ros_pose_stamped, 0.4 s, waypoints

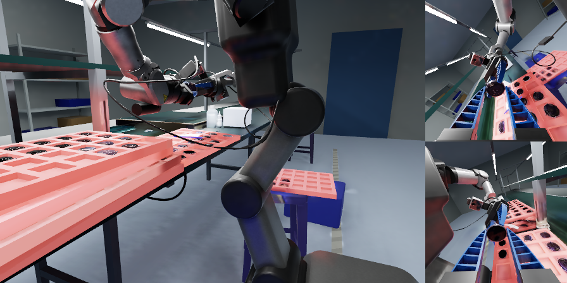R 241 -41 238, 0 100 1, 95 0 -30, 43. L 242 -22 237, 0 -100 1, -74 0 -67, 44. Camera -201 862 245, 36 -91 -21, -93 -37 0
right_pose: {position: {x: 0.2409, y: -0.0407, z: 0.2381}, orientation: {x: -0.570, y: -0.415, z: -0.420, w: 0.571}}
right_gripper: {position: 0.0433}
left_pose: {position: {x: 0.2416, y: -0.0218, z: 0.2370}, orientation: {x: 0.285, y: -0.644, z: 0.647, w: 0.290}}
left_gripper: {position: 0.0437}

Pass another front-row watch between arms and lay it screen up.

right_pose: {position: {x: 0.2403, y: -0.0424, z: 0.2369}, orientation: {x: -0.571, y: -0.416, z: -0.419, w: 0.571}}
right_gripper: {position: 0.0319}
left_pose: {position: {x: 0.2422, y: -0.0202, z: 0.2358}, orientation: {x: 0.285, y: -0.644, z: 0.647, w: 0.290}}
left_gripper: {position: 0.0597}
